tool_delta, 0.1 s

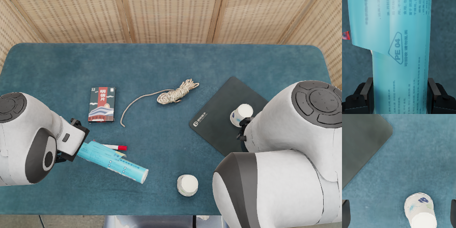R 182 580 109, 1 100 0, 2 0 -100, 85. L -306 730 168, 0 100 0, -38 0 -92, 41. Camera 857, 0 93 36, 100 0 0

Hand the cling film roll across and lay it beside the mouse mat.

R483492510500500500500 L509488483499500492460
